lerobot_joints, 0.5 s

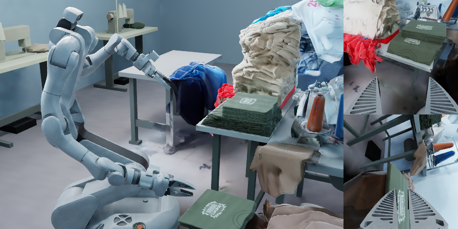R joints -90 -11 15 -78 -72 24 -8, 391 -339 -104, 95 10 -30, 31 -18 93, 29. L joints 102 36 -49 -151 -107 74 51, 278 353 182, 76 0 -65, 0 -100 -1, 119. Base. Camera 332 -1859 806, -2 94 -34, 100 2 0
{"right_j1.pos": -89.8, "right_j2.pos": -11.4, "right_j3.pos": 14.7, "right_j4.pos": -77.8, "right_j5.pos": -71.9, "right_j6.pos": 24.1, "right_j7.pos": -8.1, "right_grip.pos": 24, "left_j1.pos": 101.8, "left_j2.pos": 36.1, "left_j3.pos": -48.8, "left_j4.pos": -151.3, "left_j5.pos": -106.8, "left_j6.pos": 74.0, "left_j7.pos": 51.4, "left_grip.pos": 99, "forward.pos": 0.0, "left.pos": 0.0, "turn_left.pos": 0.0}

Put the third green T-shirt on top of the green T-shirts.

{"right_j1.pos": -100.5, "right_j2.pos": -7.6, "right_j3.pos": 20.9, "right_j4.pos": -110.4, "right_j5.pos": -59.0, "right_j6.pos": 18.6, "right_j7.pos": 22.9, "right_grip.pos": 84, "left_j1.pos": 101.8, "left_j2.pos": 36.1, "left_j3.pos": -48.8, "left_j4.pos": -151.3, "left_j5.pos": -106.8, "left_j6.pos": 74.0, "left_j7.pos": 51.4, "left_grip.pos": 99, "forward.pos": 0.0, "left.pos": 0.0, "turn_left.pos": 0.0}
